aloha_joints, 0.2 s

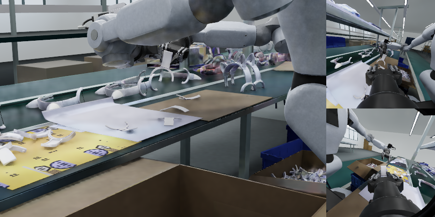R joints -38 47 3 90 30 7 -78, 417 -54 172, -5 97 -24, 97 10 24, 26. L joints 16 -24 34 -95 -64 2 57, 421 79 195, 2 -97 -24, -97 -8 21, 44. Camera 38 1253 323, 28 -94 -21, -96 -29 0
[0.280, -0.418, 0.598, -1.651, -1.123, 0.043, 0.993, 0.48, -0.662, 0.817, 0.052, 1.571, 0.529, 0.114, -1.368, 0.29]

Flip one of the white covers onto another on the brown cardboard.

[0.271, -0.365, 0.604, -1.721, -1.105, 0.136, 0.906, 0.50, -0.537, 0.787, -0.040, 1.560, 0.451, 0.137, -1.400, 0.16]
